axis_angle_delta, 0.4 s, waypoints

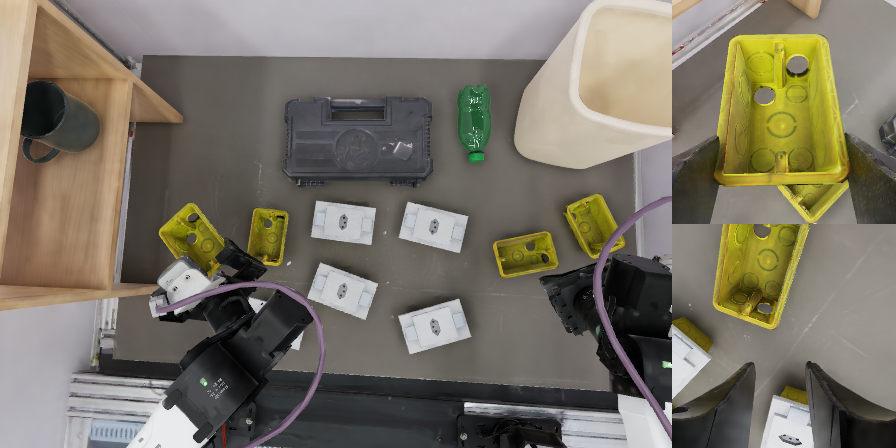R 296 -329 159, 35 -19 -92, -84 -50 -22, 34. L 319 232 265, 71 64 -29, 68 -73 6, 75. Camera 314 -1 861, 11 6 -99, 4 -100 -6

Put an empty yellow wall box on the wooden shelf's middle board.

right position: 0.9 -1.0 -2.0; rotation: 0.42 0.28 -0.86 5.7; gripper: 3.4
left position: -2.1 7.3 2.9; rotation: 0.47 -0.11 0.87 12.7; gripper: 3.4
